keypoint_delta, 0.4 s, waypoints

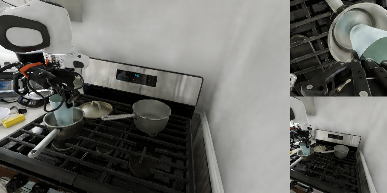R -275 306 495, -5 99 13, -86 -11 50, 4. Camera 486, 5 43 90, 99 -11 0

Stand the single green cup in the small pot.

R501522498497499501504500496
